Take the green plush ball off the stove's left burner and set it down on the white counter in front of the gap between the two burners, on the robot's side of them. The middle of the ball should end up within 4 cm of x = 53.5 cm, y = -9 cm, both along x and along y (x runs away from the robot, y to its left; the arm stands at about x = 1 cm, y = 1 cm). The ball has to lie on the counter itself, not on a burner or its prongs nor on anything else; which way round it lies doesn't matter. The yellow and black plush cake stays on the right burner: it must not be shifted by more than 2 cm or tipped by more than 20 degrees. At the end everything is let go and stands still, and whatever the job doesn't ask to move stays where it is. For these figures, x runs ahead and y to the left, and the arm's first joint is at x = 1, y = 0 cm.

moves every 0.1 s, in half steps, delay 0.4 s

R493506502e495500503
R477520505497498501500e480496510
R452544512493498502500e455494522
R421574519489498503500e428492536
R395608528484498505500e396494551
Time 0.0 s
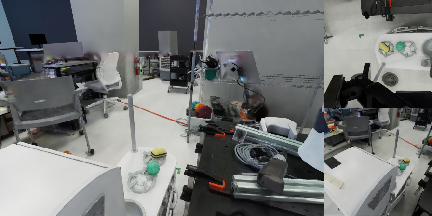C522 R519478385511596524464526410087e626413336

R373642535479498506500e368498565
R361672542475500505500e343510578
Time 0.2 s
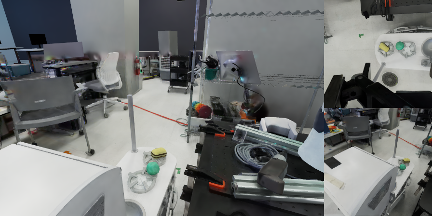C522 R517480386510597524465526410087e624413336

R355698546475502505500e325526587
R356722551475504507500e313546594
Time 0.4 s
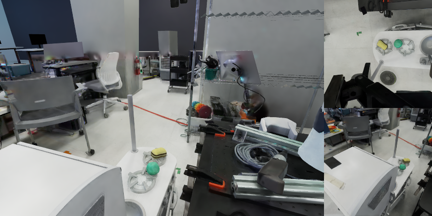C522 R511486387509597522465523409087e619412339

R364746551475504507500e306568596
R402678538482504505500e358558570
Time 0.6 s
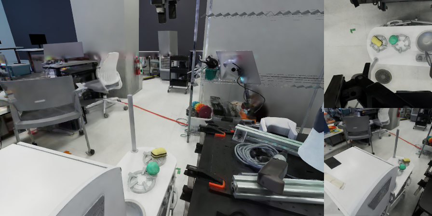C522 R502498390507598517465518408087e610412343

R417692543484506505500e362574572
R427710546486508506500e364592572
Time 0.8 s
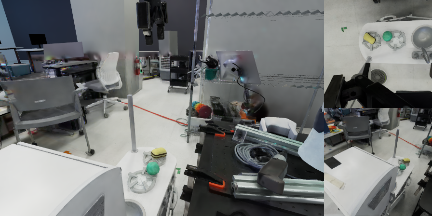C522 R490519394505599510463511408087e594415351

R441748548487510508500e358616577
R458692539490508505500e393596560
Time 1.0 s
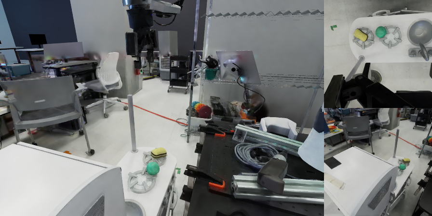C522 R483537396504600505461506408087e583420357

R475712540492510504500e393614560
R489720541494510505500e400628558
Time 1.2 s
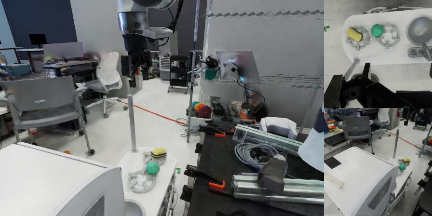C522 R480547398503600503460504408087e576424360

R508740542496512505500e405644556
R529752541499512504500e410658553
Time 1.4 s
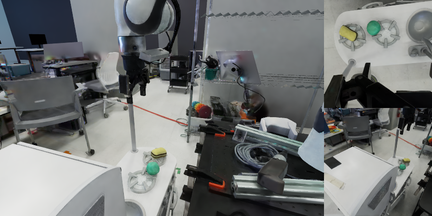C522 R478566401502600500457501410087e567431365

R543742537501512503500e422660547
R549714532503510503500e439648539
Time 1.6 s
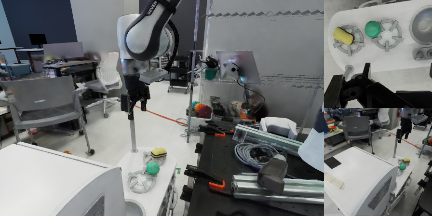C522 R478581403502600499455500411087e559440369

R544674527503508503500e457628530
R533628523503504503500e472598521
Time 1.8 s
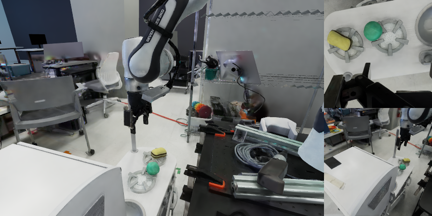C522 R482604405501600498451499413087e551452374

R517580520e483566514
R500536519e493536508
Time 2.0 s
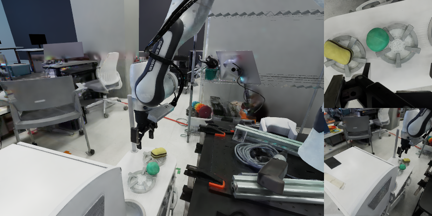C522 R488621406502600499448500415087e547463376

R491510516
R487496515
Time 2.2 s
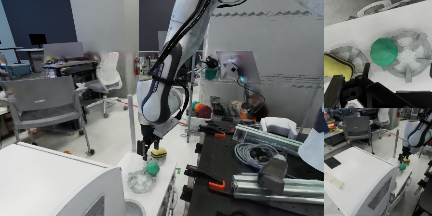C522 R491630407502600499447500415087e545469378

R490494512
R494496511
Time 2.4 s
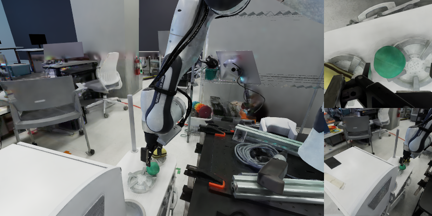C522 R493635407501600500447501415087e544474378

R497498510
R499498508
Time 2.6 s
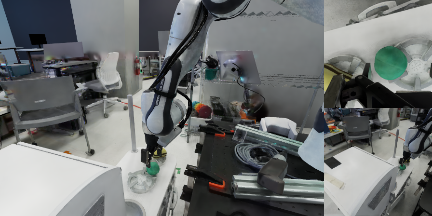C522 R492635408501600500447501415087e543474378

R500498506
hold
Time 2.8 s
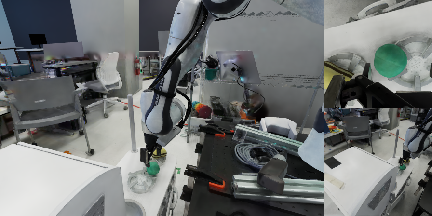C522 R491634408500600500447500415087e544474378

hold
hold
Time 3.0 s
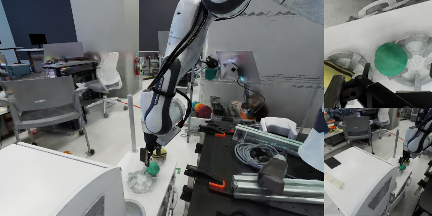C522 R491634409500600500447500415087e544474379

hold
hold
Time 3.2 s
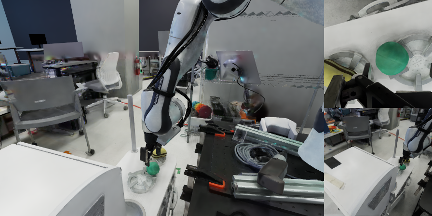C522 R491634410500600500447500415087e544474379

hold
hold
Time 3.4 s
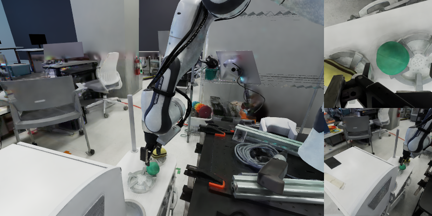C522 R491634409500600500447500415087e544474379

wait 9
R497524501
R496546505
R493564508
R492576512
R492572512
R492564512
R492548512
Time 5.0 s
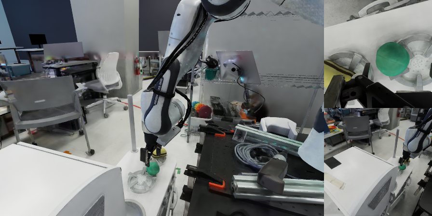C522 R491637409500600500447500415087e543477379

R492536512
R493524510
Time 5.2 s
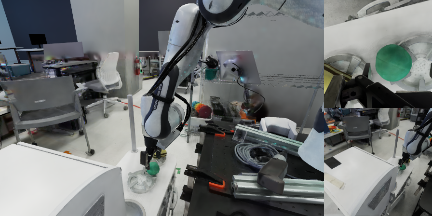C522 R491642409501600500447500415087e543481379

R493518510
R495512509
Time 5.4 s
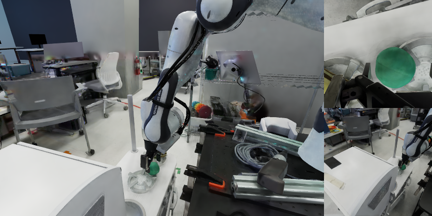C522 R491646410501600500447500415087e542484380

R496510507
R498510506
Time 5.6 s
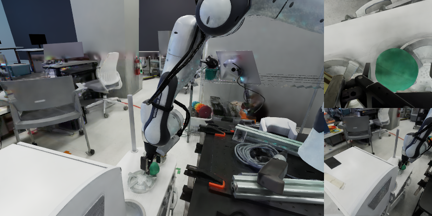C522 R491647410501600500447500415087e542487380

R500508506
R501508504499502502460
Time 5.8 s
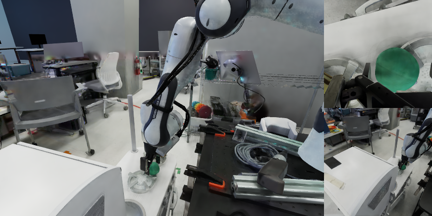C522 R490648410501600500447500415087e542487380

R499506504499502502460
R497504501499500502460
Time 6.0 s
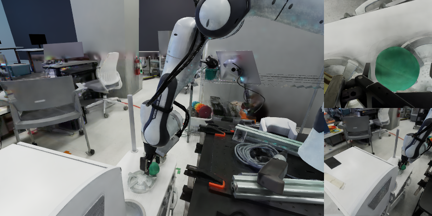C522 R490648410501600500447500415087e542487380

R496500499499500502460
R496498499500500500460
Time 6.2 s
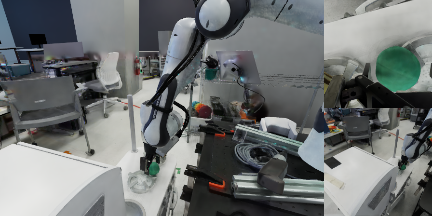C522 R491649411501600500447500415079e542488380

R499498497502500501460
R506470500502500501460
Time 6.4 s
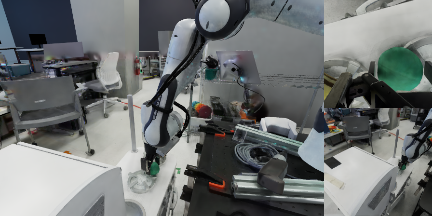C522 R491649411501600500446500416064e542488381

R512442502500500500460
R540438506500494500490
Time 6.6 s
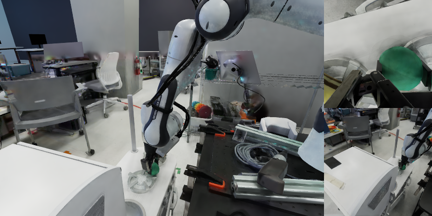C522 R490649411500600500446500416054e542488381

R570436510501490498490
R569448507501490498490
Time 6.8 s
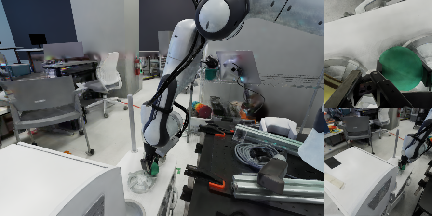C522 R490649411500600500446500416054e542488381

R572476504501486498490
R563498501501482498490
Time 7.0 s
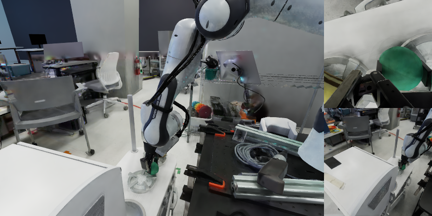C522 R490647412499600500447500415054e543486381

R557510499500480500490
R541518496500482500490
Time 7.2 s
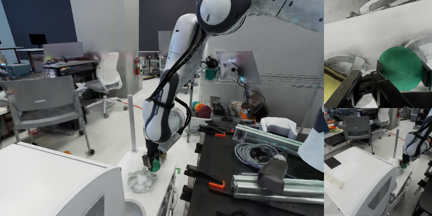C522 R494644413500600500449500414054e544483382

R526522498500486500490
R513524498500490500490
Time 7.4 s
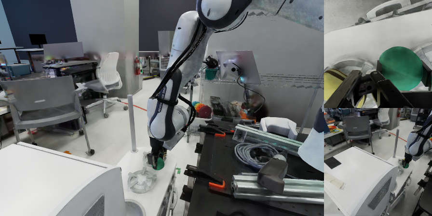C522 R499644414500600500452500412054e545482384

R505522497502492501490
R500522500501492503490
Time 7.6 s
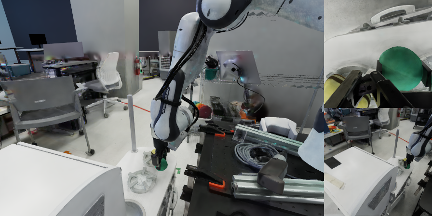C522 R503646414500600499456500410054e546482386

R499520502501492503490
R499520504502492501490
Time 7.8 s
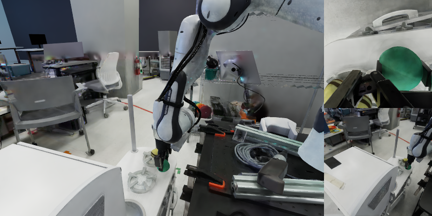C522 R504648414501600499458499409054e546484386

R500520506502494501490
R498514506
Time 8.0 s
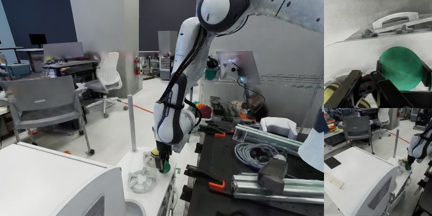C522 R504649413501600499459499409054e546485386

R500510506
R500504506
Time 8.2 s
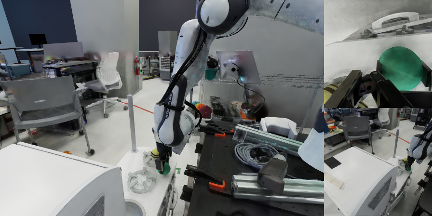C522 R504650413501600499460499408054e546486386

R500502506
R500500506
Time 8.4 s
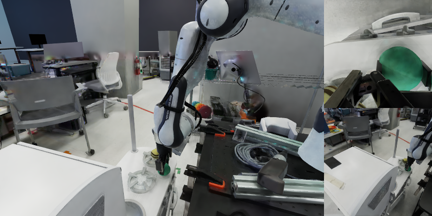C522 R504652413501600499460499408054e546487387

R501500504
R503500505
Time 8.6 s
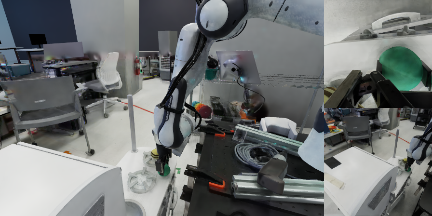C522 R504652413501600499460499408054e546488387

hold
hold
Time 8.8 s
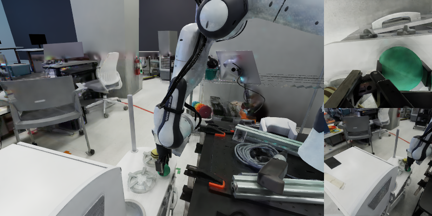C522 R504652413500600499461499408054e546488387

hold
hold
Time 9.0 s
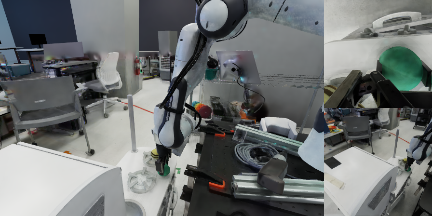C522 R504652414500600499462500407054e546488387

hold
R501500498500500500522
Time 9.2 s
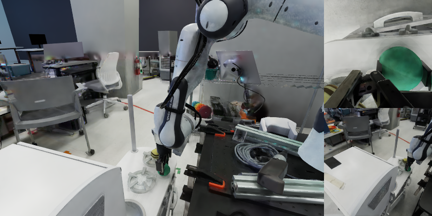C522 R504652414500600500463500407054e546488387

R501500498500500500522
R501498498500500500522
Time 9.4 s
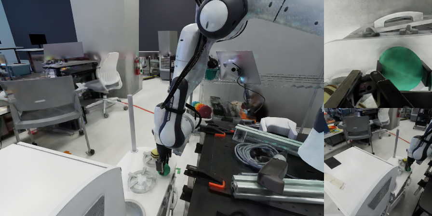C522 R504652414500600500462500407054e546488387

R501496498500500500515
R501482498500500500506
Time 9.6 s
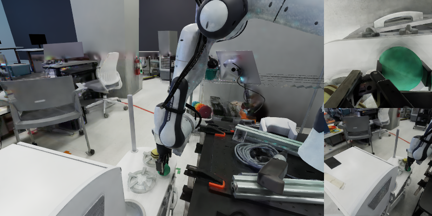C522 R504652414500600500462500407058e546488387

R501470498
R501434498
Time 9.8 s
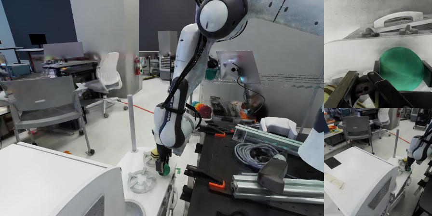C522 R504652414500600500462500407070e546488387

R503400497
R506376495499500497510
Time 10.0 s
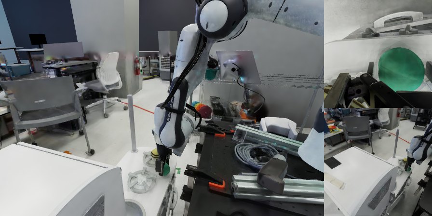C522 R504652414500600500462500408076e546488387

R509364492499500497510
R516394488497500495508
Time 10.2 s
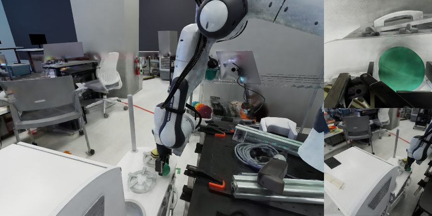C522 R503650415499600500462500408076e546486387

R522428484495500494500
R525458481496500492500
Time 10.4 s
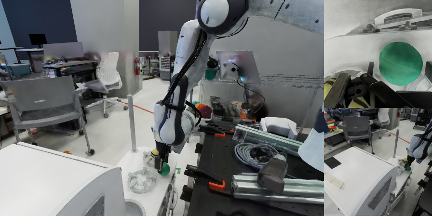C522 R502644416498600501462500408083e547480387

R523476482496500492500
R519484485495498494500
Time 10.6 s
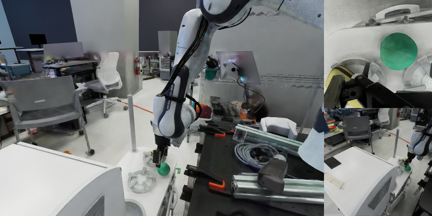C522 R501636416497600502462500408087e548474386

R514484488497498495500
R509482492
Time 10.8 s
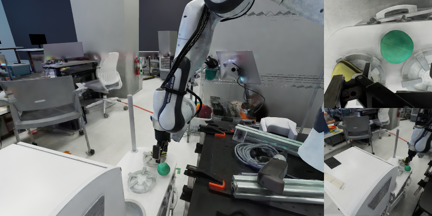C522 R502634416498600501462500408087e548472386

R504484495
R501488496
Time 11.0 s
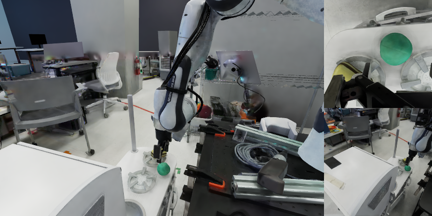C522 R503635415499600501462500408087e549471386

R501494498
hold
